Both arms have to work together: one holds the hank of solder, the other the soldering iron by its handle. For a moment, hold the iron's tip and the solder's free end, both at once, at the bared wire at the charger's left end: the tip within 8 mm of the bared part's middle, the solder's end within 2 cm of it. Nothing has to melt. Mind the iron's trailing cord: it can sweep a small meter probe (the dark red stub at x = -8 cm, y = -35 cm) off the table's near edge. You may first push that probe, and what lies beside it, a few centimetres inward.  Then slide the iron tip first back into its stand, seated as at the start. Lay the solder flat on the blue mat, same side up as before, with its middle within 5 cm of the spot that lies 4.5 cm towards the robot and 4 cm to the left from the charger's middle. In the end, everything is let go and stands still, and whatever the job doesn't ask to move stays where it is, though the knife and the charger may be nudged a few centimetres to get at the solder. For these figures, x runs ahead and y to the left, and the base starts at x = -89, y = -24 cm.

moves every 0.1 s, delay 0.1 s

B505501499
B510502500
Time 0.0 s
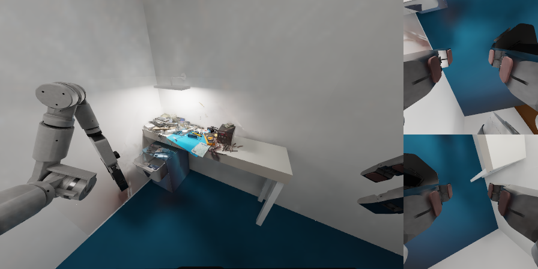C530 R623578301502594533575476561101e678524238 L389629349504600496575494434102e359588319 E500530

B514503500
B518504500
B519505501
B519505501
B519505501
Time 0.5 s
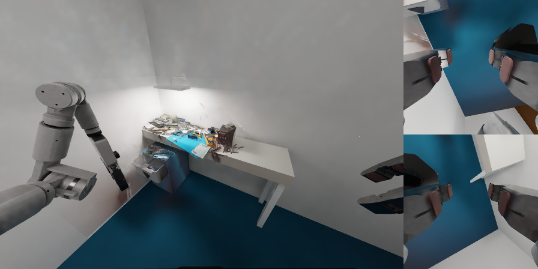C530 R625579304502594533575476562101e681524241 L390630350504600496575494435102e361588320 E500530

B519505500
B519505500
B519505501
B519505501
B519505501
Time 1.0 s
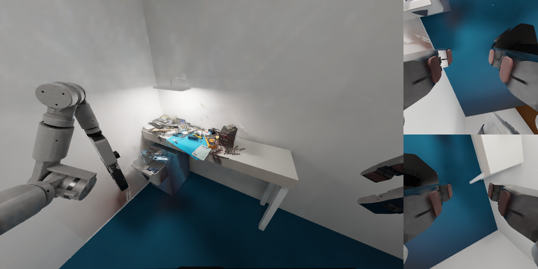C530 R623579305502594533574476563101e680524243 L388630348504600496576494436102e359588318 E500530

B519505501
B519506500
B519506500
B519505501
B519505501
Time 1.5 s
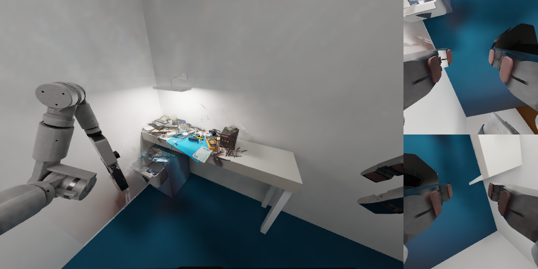C530 R627579304502594533574476562101e683524242 L392629349504600496576494435102e363588318 E500530

B520505501
B520505501
B520505501
B519505501
B519505501
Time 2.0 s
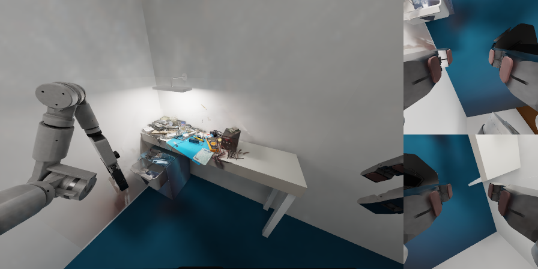C530 R626579303502594533575476562101e682524240 L392630349504600496576494435102e363588319 E500530

B519505501
B519505501
B519505501
B519505501
B519505501
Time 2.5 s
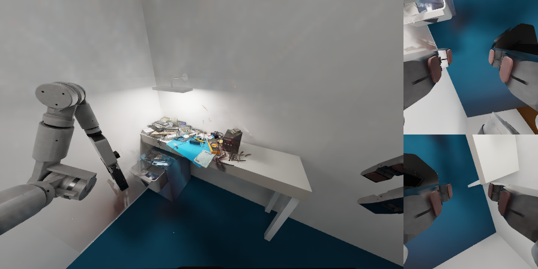C530 R628577307502594533574476562101e684522245 L393628352504600496576494435102e364587322 E500530

B519505501
B519505501
B519505501
B519505501
B519505501
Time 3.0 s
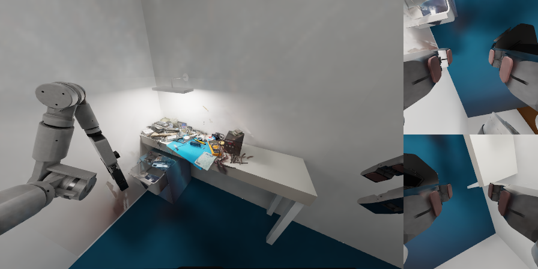C530 R628578303502594533575476562101e684523240 L394629349504600496575494435102e364587319 E500530

B519506501
B519506501
B519506501
B519505501
B519505501
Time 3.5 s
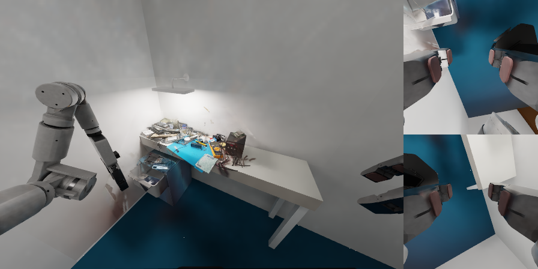C530 R629577302502594533575476562101e685523240 L394628349504600496576494435102e365587319 E500530

B519505501
B519505501
B520505501
B520505501
B520505501
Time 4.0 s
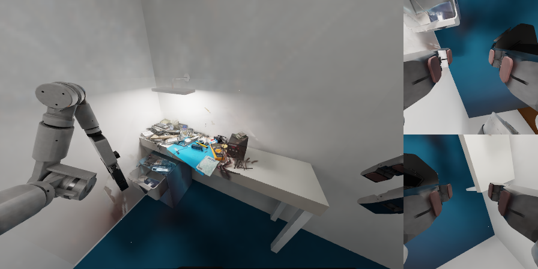C530 R627578305502594533574476563101e683523243 L392629348504600496576494436102e363587318 E500530

B519505501
B519505501
B519505501
B519505501
B519505501
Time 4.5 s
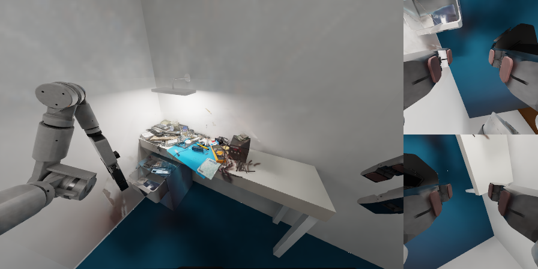C530 R628576302502594533575476561101e683522239 L394627350504600496575494434102e365586320 E500530

B519505501
B519505500
B519505501
B519505501
B519505501
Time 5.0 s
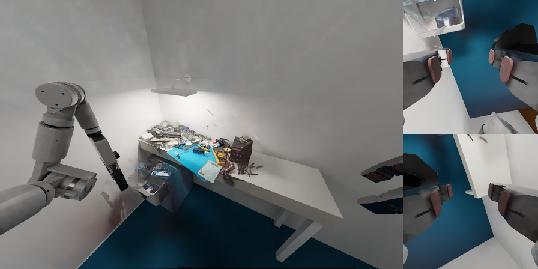C530 R626577305502594533575476562101e682522242 L392628351504600496576494435102e363587321 E500530

B519505501
B519505501
B519505501
B519505501
B519505501
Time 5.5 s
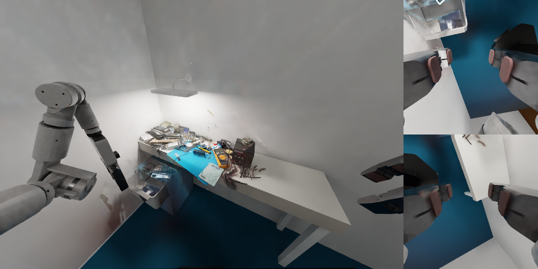C530 R628578305502594533574476562101e684524243 L393629350504600496576494435102e364588319 E500530

B519505501
B519505501
B519505501
B519505501
B520505501
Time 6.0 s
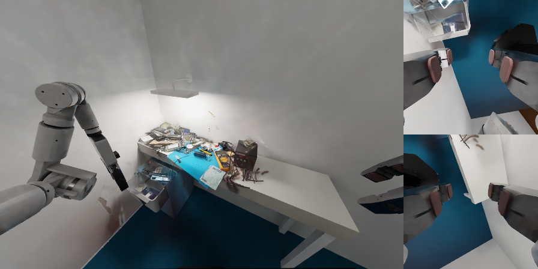C529 R624577311502594533575476562101e681523249 L390628356504600496576494435102e361587326 E500530

B520505501
B520506501
B519506501
B519506501
B519505501
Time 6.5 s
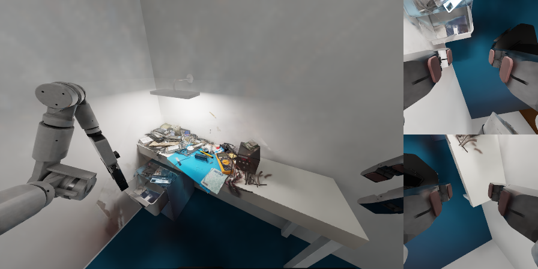C530 R630579303502594533575476562101e686525241 L396630350504600496576494435102e366589319 E500530

B519505501
B519505501
B519505501
B519505501
B519505501
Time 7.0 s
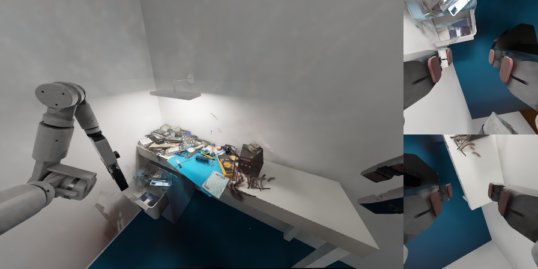C530 R628576303502594533575476561101e683521240 L394627351504600496575494434102e365585321 E500530

B519505501
B519505501
B519505501
B519505501
B519505501
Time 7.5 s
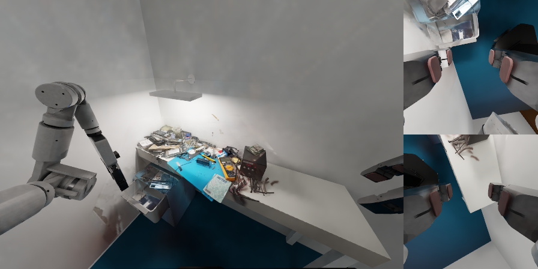C530 R628577304502594533575476561101e684522241 L394628351504600496575494434102e365586321 E500530

B519505501
B519505501
B520505501
B520505501
B520505501
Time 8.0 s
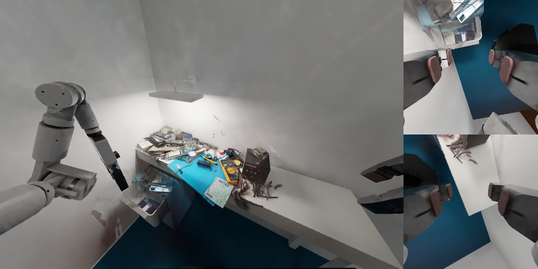C530 R626577304502594533575476562101e682523241 L392628350504600496576494435102e363587320 E500530

B519505501
B519505501
B519505501
B519505501
B519505501
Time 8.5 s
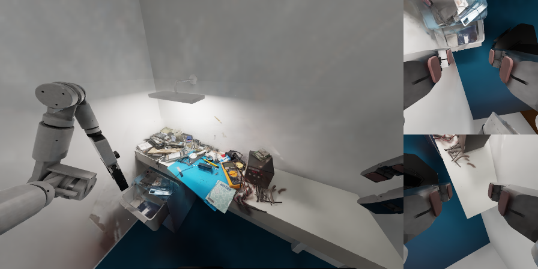C529 R627577305502594533575476562101e683522242 L392628351504600496576494435102e363586320 E500530

B519505501
B519505501
B519505501
B519505501
B519505501
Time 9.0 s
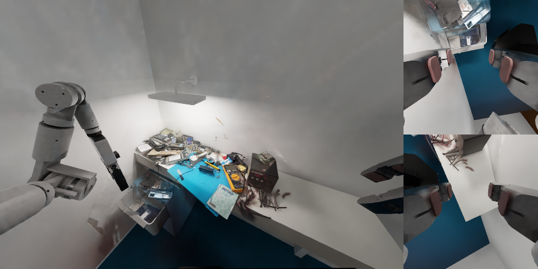C530 R625579302503594533576476561101e681525238 L392630350504600496575494434102e362589320 E500530

B519505501
B519505501
B519505501
B519505501
B519506500
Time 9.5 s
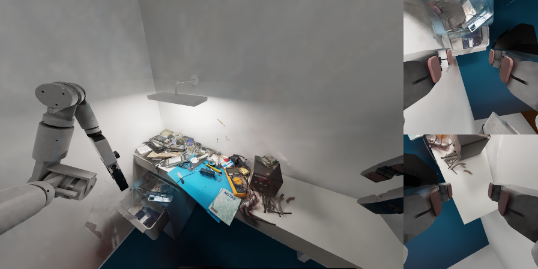C529 R628577307502594533574476563101e685522245 L393628349504600496577494436102e364586319 E500530

B519506501
B520505501
B520505501
B520505501
B519505501
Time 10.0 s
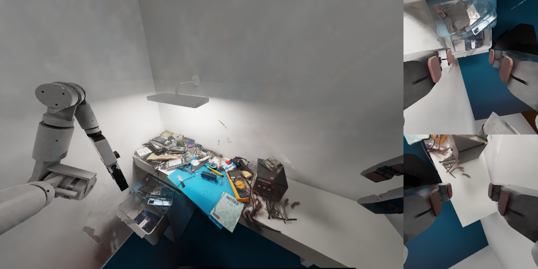C530 R628581301502594533575476562101e684527238 L394632346504600496576494435102e365591316 E500530

B519505501
B519505501
B519505501
B519505501
B514504501
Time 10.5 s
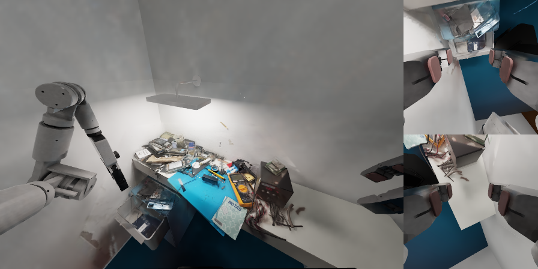C530 R627577307502594533574476563101e684523244 L392628350504600496576494436102e364587320 E500530

B509503500
B505502500
hold
hold
hold
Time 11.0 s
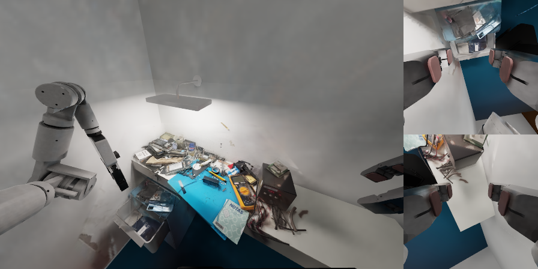C530 R627579301502594533575476561101e683524238 L393630349504600496575494434102e363588319 E500530

hold
L506499501500502499491
L512499502501504498491
L514499502501505498500e486492497
L508500501501503499500e479488495
L505499501501503499484
L510499501501504498486
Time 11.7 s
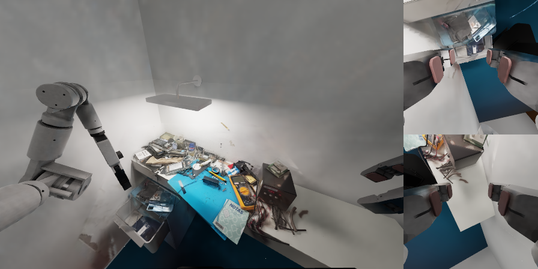C530 R627579301502594533575476562101e683524238 L398630349507600497570493429074e360585318 E500530

L513499502501505497500
L513499502501505498500e494494499
L514500502501505498500e493493499
L512499502501505498500
L508499501501503499500
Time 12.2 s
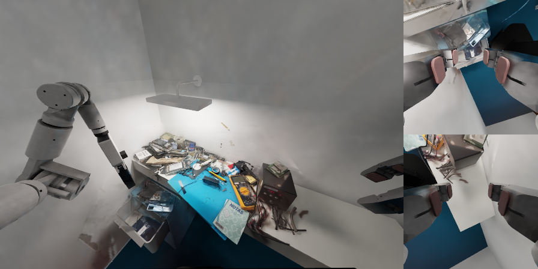C530 R627579301502594533575476561101e683524238 L406629350511599498563491423078e359584318 E500530

L509499501501503498484
L513499501501505497483
L514499502501505498500
L513500502501505498500
L514500501501505498500
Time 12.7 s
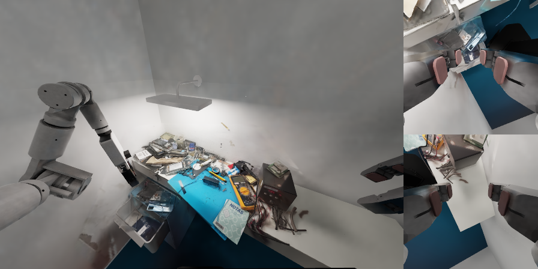C530 R627579301502594533575476561101e683524238 L412629351515599499556491417061e361584319 E500530

L514499502501505498500
L510499501501504498500
L510499501501503498485
L513499502501504498486
L514499501501505498500
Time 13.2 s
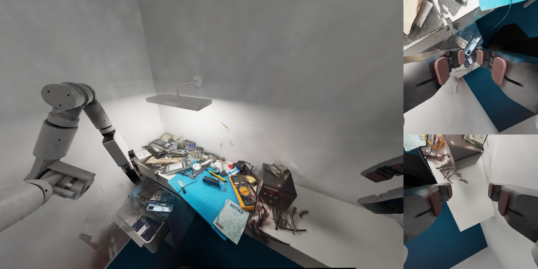C530 R627579301502594533575476561101e683524238 L418628352518598500550490414041e364585320 E500530

L514499501501505497500
L514500502501505497500
L513500502501505498500
L510499501501504499500e511505503
L510499501501503498500e512506502
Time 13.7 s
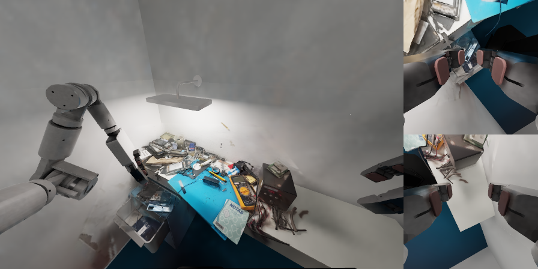C530 R627579301502594533575476561101e683524238 L425628353523597500541490409042e366586320 E500530

L514499501501504497500
L514499501502505498500
L514499501502505498500
L514499501501505498500
L513499501501505498500
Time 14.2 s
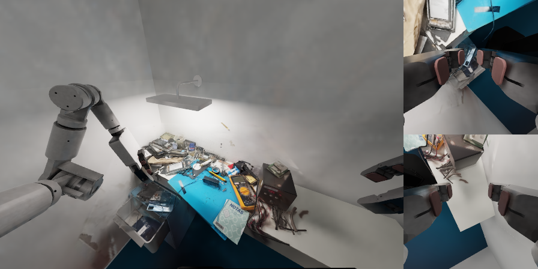C530 R627579301502594533575476561101e683524238 L432627353527596501533491406042e371588321 E500530

L511499501501504498500
L511500501501503498500e510505501
L513499501502504498500e512505502
L514499500502505498500
L514499500502505498500
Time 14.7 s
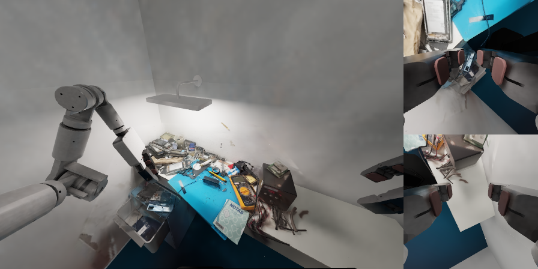C530 R627579301502594533575476561101e683524238 L439627354530595501525493403042e375589322 E500530

L514499501501505498500
L514499501501505498500
L511499501502504498500
L511499501502503498500
L513499500501504498500e511504501
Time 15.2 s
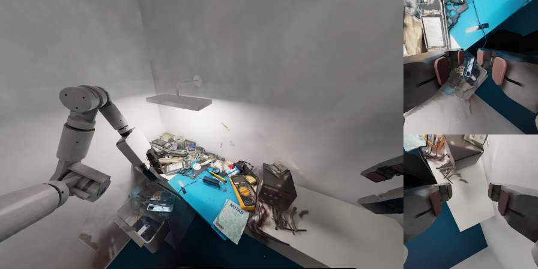C530 R627579301502594533575476561101e683524238 L446626354534594501516495401043e378590323 E500530

L514499500502505498500e512504501
L515499501502505498500
L513499501501505498500
L513499501502504498500
L511499500502503498500
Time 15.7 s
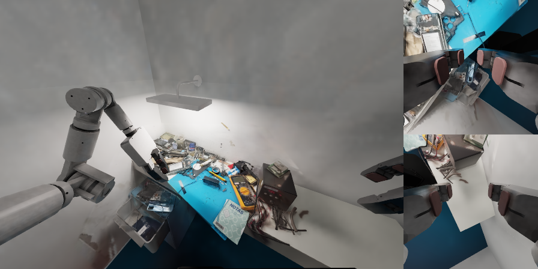C530 R627579301502594533575476561101e683524238 L454626355538593501507498400042e382591323 E500530

L511499500501504498500
L513499501502505498500
L514498501502504498500
L514499500502504498500e511505500
L514499500502505498500e511505500
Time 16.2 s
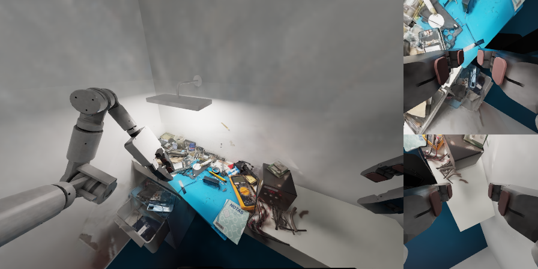C530 R627579301502594533575476561101e683524238 L461625355541591501499502400043e385592323 E500530

L514499500502505497500
L511499501502503498500
L511499501502503499500
L513499500502504498500
L514499500502505498500
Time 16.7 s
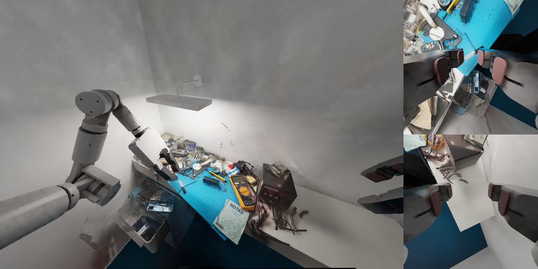C530 R627579301502594533575476561101e683524238 L467624356545589502492506400045e388594323 E500530

L514499501502505498500
L514499501502504498500
L513499500502504498500e510505499
L511500500502504498500e509505499
L512499500502504498500
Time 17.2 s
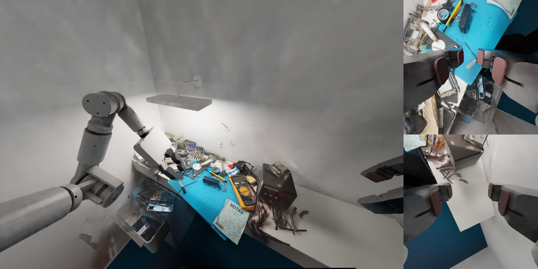C530 R627579301502594533575476561101e683524238 L474624356548588501484510402045e392595323 E500530

L513499500502504498500
L514499501502504498500
L514499501503504498500
L513499500503504497500
L513499500502504498500
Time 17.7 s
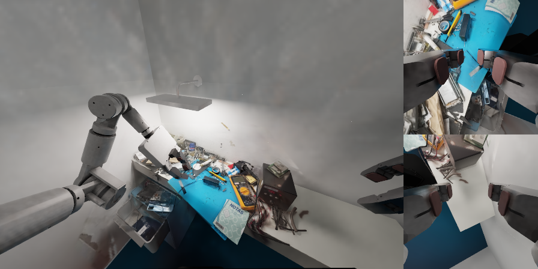C530 R627579301502594533575476561101e683524238 L482623356553585502476516404045e394596323 E500530

L511500500502503499500
L511499500502504498500
L513499501502504497500
L514499501503504498500
L514499500503504498500
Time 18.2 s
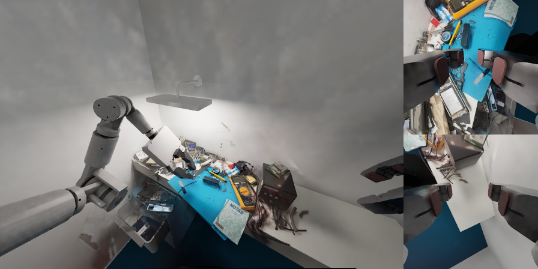C530 R627579301502594533575476561101e683524238 L489623357556583501470522407045e396598322 E500530

L513499500503504498500
L513500501503504498500
L511500501502503498500e496499501
L511500500502503498500e495498501
L512499501503504498500
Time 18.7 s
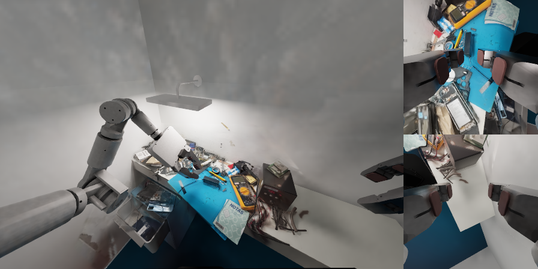C530 R627579301502594533575476561101e683524238 L496622357559581502465527410045e397598322 E500530

L513499501503504498500
L513499501503504498500
L513500500503504498500
L513500501503504498500
L510500501502503498500e496498501
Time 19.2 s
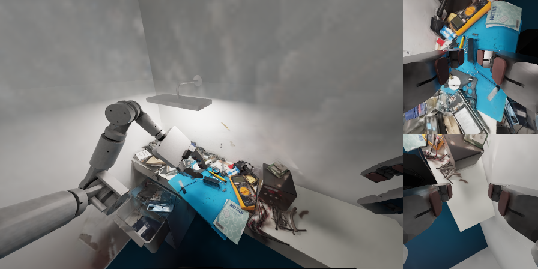C530 R627579301502594533575476561101e683524238 L503622358563578502459535416045e398599322 E500530

L510499500502503498500e495497501
L512499501503503498500
L513500501503504498500
L514500501504504498500
L514499501504503498500
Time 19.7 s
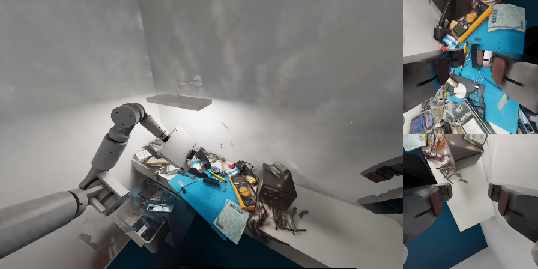C530 R627579301502594533575476561101e683524238 L510622358566575502455541420045e398599322 E500530

L514500500503504498500e497498501
L509500501502503499500e494496502
L508500501502503499500
L512499501503503498500
L513500502504503498500
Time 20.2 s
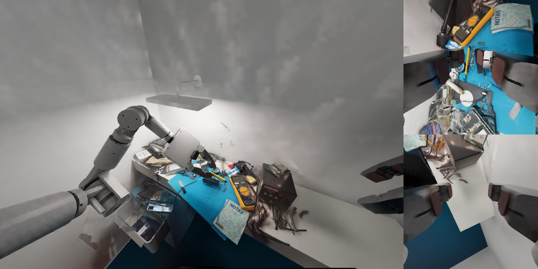C530 R627579301502594533575476561101e683524238 L515621359568573502452546425043e398599322 E500530

L514500501504504497500
L514500501504504497500e497499500
L513500501504504498500e496497502
L507500501502502499500
L508499501502502499500
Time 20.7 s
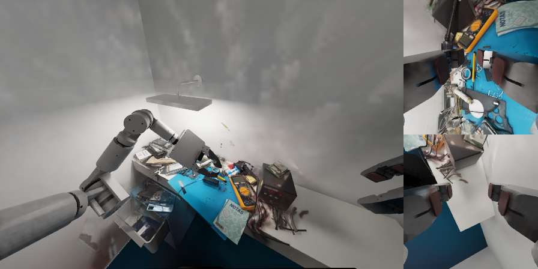C530 R627579301502594533575476561101e683524238 L522621359571570502450554432043e398600321 E500530

L512499502504503498500
L514500501504504498500
L513500501504504498500e498498501
L513499502504503497500e496498501
L511501502504503498500
